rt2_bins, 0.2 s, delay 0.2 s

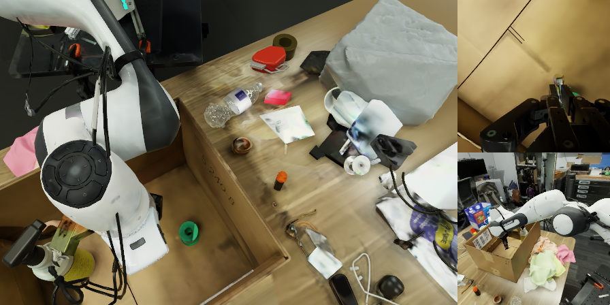R 740 201 122, -1 -1 -100, -95 31 1, 8. Camera 876 348 739, -45 3 -89, 7 100 0

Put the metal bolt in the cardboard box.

0 127 128 112 128 127 129 255
